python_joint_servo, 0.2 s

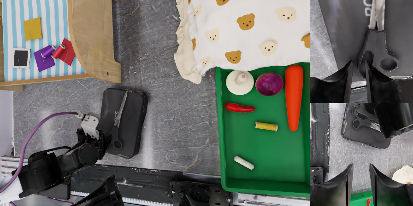R joints 66 53 69 -67 -2 -37, 100 -117 262, 23 61 -76, 92 12 37, 29. L joints -65 96 62 -40 -19 -47, 167 22 62, 39 -9 -91, -26 -97 -1, 21. Camera 301 -349 675, -1 29 -96, 1 -96 -29
right.servo_j([1.146, 0.919, 1.213, -1.165, -0.035, -0.654])
right.gripper.move(0.029)
left.servo_j([-1.133, 1.679, 1.078, -0.703, -0.335, -0.817])
left.gripper.move(0.021)

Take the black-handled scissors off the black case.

left.servo_j([-1.131, 1.674, 1.075, -0.698, -0.332, -0.817])
left.gripper.move(0.000)
